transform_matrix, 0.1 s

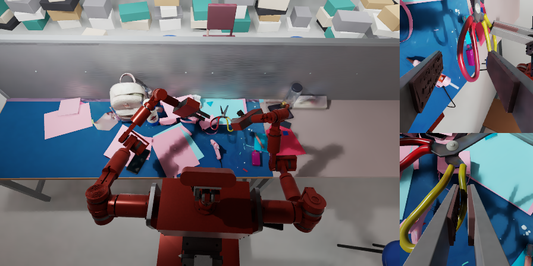R 532 -160 209, 44 42 -79, 63 -78 -6, 7. L 531 0 228, -5 -83 -55, -22 -53 82, 43. Camera -156 29 1251, 50 0 -87, 4 -100 2
right matrix: 0.639 0.629 0.444 0.532 0.473 -0.775 0.418 -0.160 0.607 -0.057 -0.793 0.209; gripper: 0.007
left matrix: 0.975 -0.215 -0.055 0.531 -0.164 -0.532 -0.831 0.000 0.150 0.819 -0.554 0.228; gripper: 0.043

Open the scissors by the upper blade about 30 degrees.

right matrix: 0.639 0.624 0.451 0.543 0.470 -0.780 0.414 -0.160 0.610 -0.053 -0.791 0.205; gripper: 0.000
left gripper: 0.045
